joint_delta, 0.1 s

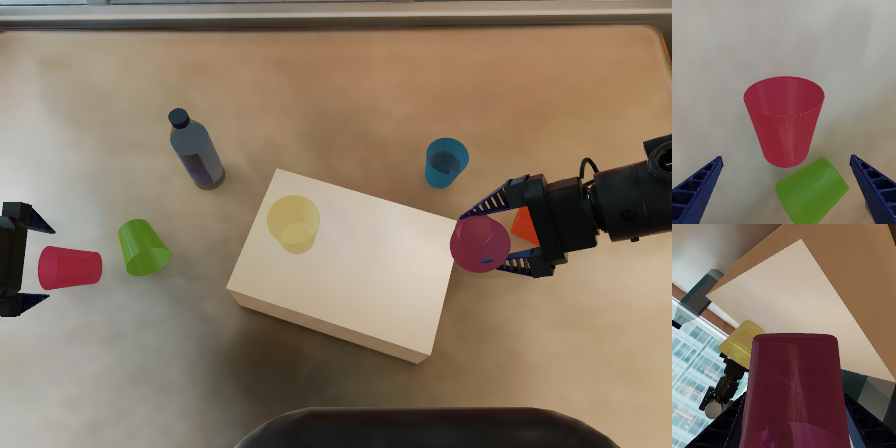R joints -34 -60 16 -78 -117 85 -33, 377 -197 222, 4 79 -61, -77 -36 -53, 71. L joints -22 47 18 -77 48 94 14, 389 478 103, 20 -4 -98, 98 0 21, 103. Camera 147 3 850, 38 -1 -93, -2 -100 0

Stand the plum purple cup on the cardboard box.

R527568487508491485613459
